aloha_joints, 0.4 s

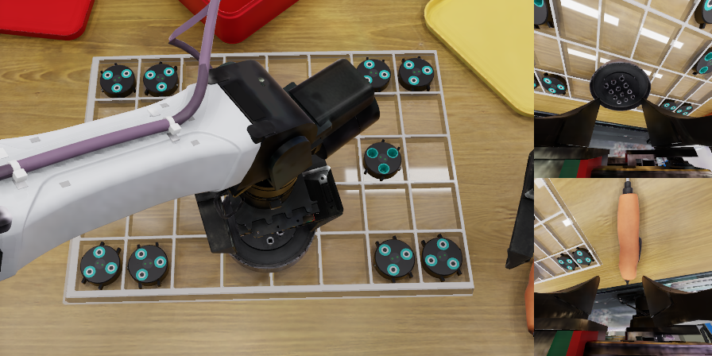R joints 5 71 49 -57 3 22, 196 -279 86, 19 -2 -98, -28 -96 -3, 85. L joints -51 113 86 -57 -12 -69, 243 11 52, 23 6 -97, 31 -95 1, 84. Camera -1 -3 698, 43 3 -90, 3 -100 -2
[-0.897, 1.973, 1.496, -0.989, -0.214, -1.211, 0.99, 0.090, 1.233, 0.857, -1.001, 0.052, 0.379, 1.00]

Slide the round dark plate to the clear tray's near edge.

[-0.912, 1.969, 1.479, -0.986, -0.221, -1.227, 1.00, 0.032, 1.317, 0.899, -1.085, 0.011, 0.275, 0.95]
